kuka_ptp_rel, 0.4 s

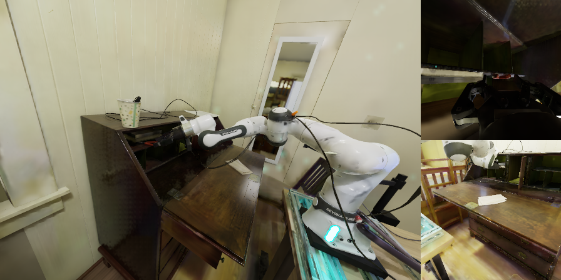R joints -51 82 68 -87 -63 173 -17, 848 63 138, 71 51 -49, -58 82 1, 78. Camera 354 587 435, 31 -89 -32, -91 -38 17

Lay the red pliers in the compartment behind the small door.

PTP_REL {A1 0.34, A2 0.37, A3 0.49, A4 0.82, A5 0.47, A6 -0.65, A7 -0.72}
GRIP(78.2)
